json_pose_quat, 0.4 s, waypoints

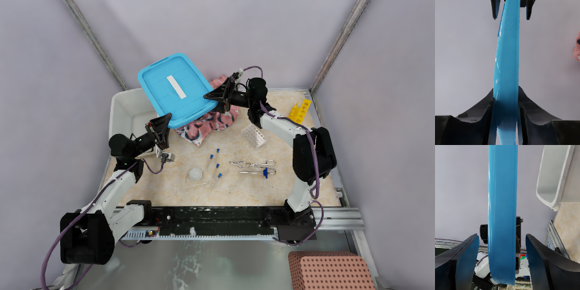R 389 31 324, 28 96 2, 12 -1 -99, 52. L 311 173 313, 51 -85 12, 15 -5 -99, 18. Camera -108 -23 859, 48 3 -87, 0 -100 -3
{"right": {"position": [0.389, 0.031, 0.324], "rotation": [0.702, -0.696, 0.057, -0.141], "gripper": 0.052}, "left": {"position": [0.311, 0.173, 0.313], "rotation": [0.237, -0.142, 0.646, -0.711], "gripper": 0.018}}

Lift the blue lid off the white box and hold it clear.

{"right": {"position": [0.389, 0.031, 0.325], "rotation": [0.702, -0.696, 0.054, -0.140], "gripper": 0.010}, "left": {"position": [0.312, 0.173, 0.313], "rotation": [0.236, -0.144, 0.647, -0.711], "gripper": 0.000}}
